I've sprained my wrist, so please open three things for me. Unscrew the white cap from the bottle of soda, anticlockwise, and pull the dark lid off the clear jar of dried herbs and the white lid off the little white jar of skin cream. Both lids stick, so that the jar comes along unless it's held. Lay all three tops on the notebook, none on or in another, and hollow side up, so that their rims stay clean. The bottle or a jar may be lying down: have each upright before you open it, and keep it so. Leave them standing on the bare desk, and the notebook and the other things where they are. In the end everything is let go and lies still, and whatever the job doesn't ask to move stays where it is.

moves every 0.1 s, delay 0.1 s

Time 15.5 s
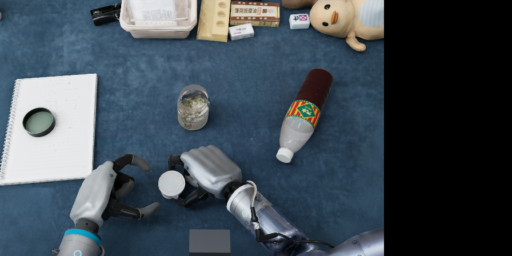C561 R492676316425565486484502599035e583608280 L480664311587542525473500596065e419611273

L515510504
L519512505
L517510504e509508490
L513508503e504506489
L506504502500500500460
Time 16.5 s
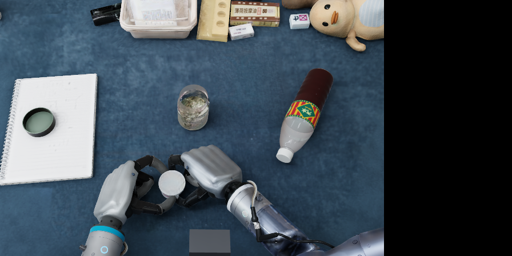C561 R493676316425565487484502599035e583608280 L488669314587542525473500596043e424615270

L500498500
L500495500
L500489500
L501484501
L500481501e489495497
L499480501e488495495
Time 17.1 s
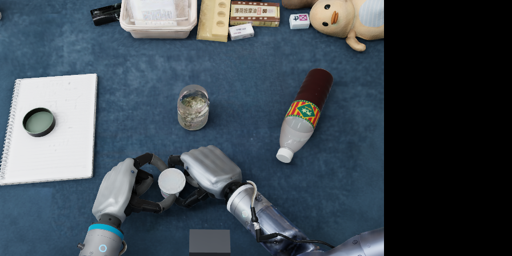C561 R492676316425565486484502599035e583608280 L489665314587543525473500596043e422614271

L499488501
L500496501
hold
hold
R500500500500500500529 L492498502503501508490
R500500500500500500529 L485497505506503516490
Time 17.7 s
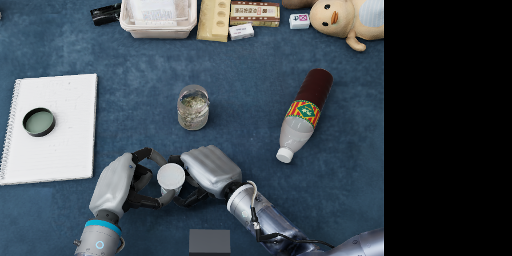C561 R492676316425565486484502599035e583608280 L488661314586544525473499596043e419612271

R500499500500500500530 L475494509511505526490
R499498499500500500513 L469493511514506534490
R503488500500500501507 L467492512514506536490
R507478501 L469493512514507536490e487489505
R516474507503498497507 L470495512513507537490e488490501
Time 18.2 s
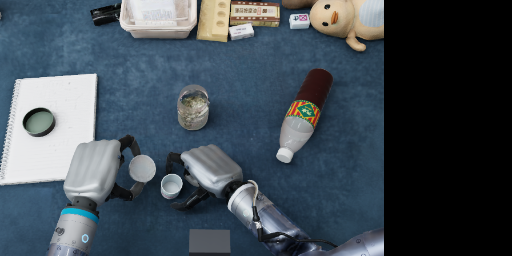C561 R493674315425565486484502599060e585606281 L473659319552579531493468594043e415608276

R521474510504496495506 L470498511513506537490
R533482518509492488510 L473501510512506536490
R542490523514487481509 L473503510512507538490
R547493527516485478512 L474505510511507538490
R547492527516484478509 L474507510511507538490e497499498
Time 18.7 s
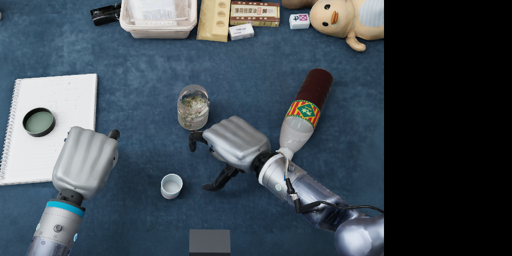C561 R509664324442581489469491595070e596590289 L458660324494588548533456584043e413605278

R547491526516484478512 L475508510511507538490e497500495
R548491526516483477510 L474508509511507538490
R548491526515483477509 L474506509511507538490
R548491527515483477506 L474506509511507538490
R548492528515483478500 L475505509510507536490
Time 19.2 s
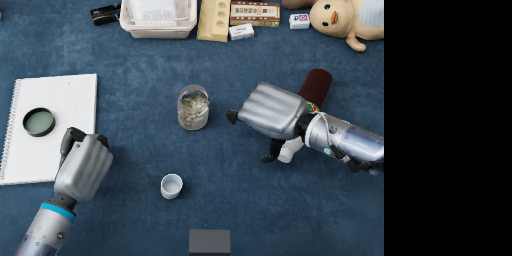C561 R532660338479598502439485578082e600567296 L443663330448553567568478570043e413605277

R548492529514483478500 L476505508509506533490
R547493532515483478500 L485511505506504521490
R544493534515482479500 L494516502502502509490
R534495527512486483500 L500517500
R525495521509489487500 L500515499
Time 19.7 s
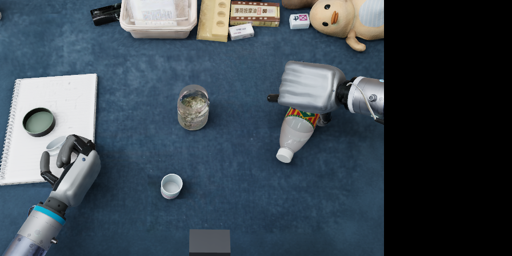C561 R555656354512596526416496553083e598555298 L435667333438521576578499563043e415608275

R512498509504494494500 L500509499500500500524
R504499503501498498500 L500504499500500500524
L500501499500500500520
L501501499499500500506e496499496
Le496499497
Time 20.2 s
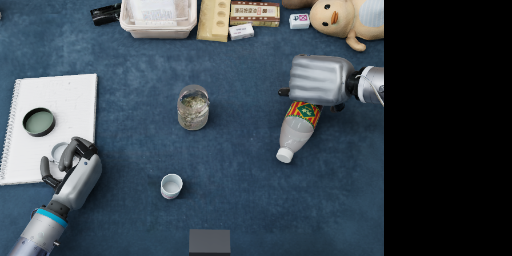C561 R560655358517593532412500547083e596554299 L435670333438521576578500563056e417611273

hold
hold
hold
hold
hold
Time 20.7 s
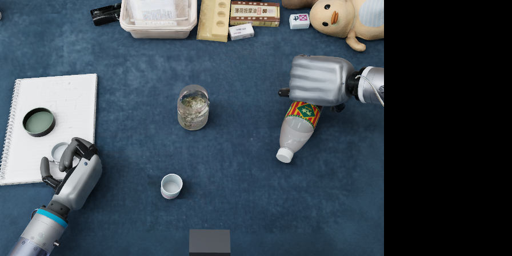C561 R560655357517593532412500547083e596554299 L435671333438521576578500563056e416610272

hold
hold
hold
R500506500 L499492500
R500511500 L500485500
R500520499 L500480502
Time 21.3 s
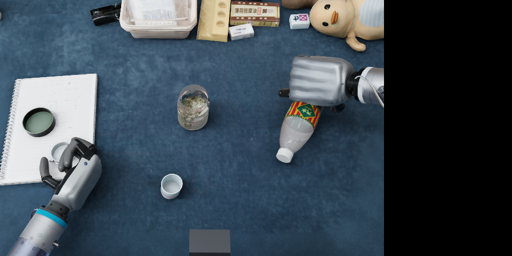C561 R560657358517593533412500547083e596555299 L435669332438521576577501563056e415609273

R499525499 L500481502
R499527498 L500488502
R498525499 L501496501
R498516499
R498507498
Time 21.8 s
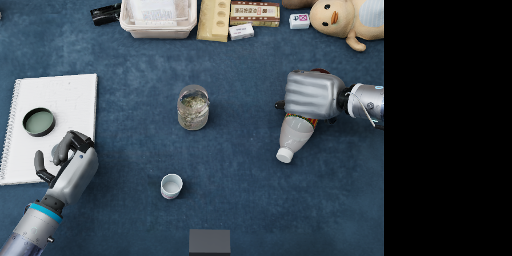C561 R560668358518593532412500547083e595565300 L435663332438521576577500563056e412605276

R499502500500500500460
R500501500500500500460
R500501500500500500460
R500501500500500500460
R500501500500500500460
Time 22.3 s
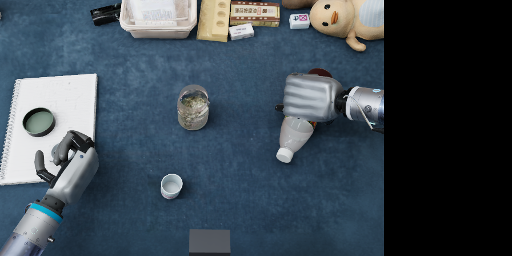C561 R560669357518593532412500547059e595567300 L435663333438521576578500563056e411605277

R500501500500500500460
R500494500 L507496501495500495500
R500488499 L514492501489500490500
R492480496496502506490 L522486503481500484500
R485475494493505512490 L527483503475500480500
